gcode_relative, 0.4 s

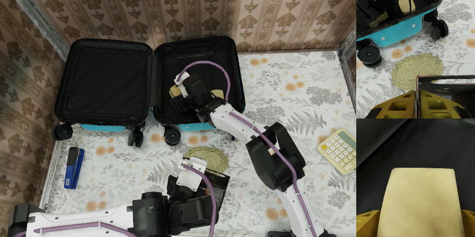R 498 73 66, 62 45 -65, 60 -80 2, 71. L 167 18 201, 73 -24 -64, -32 -95 -1, 2. Camera 14 -12 898, 41 11 -90, 5 -99 -10

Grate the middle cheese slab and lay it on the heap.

T1 G91 G1 X0.7 Y0.1 Z0.7 A-0.2 B-0.1 C0.1 S70.3
T2 G91 G1 X0.0 Y0.0 Z0.0 A-0.1 B0.1 C0.0 S0.0
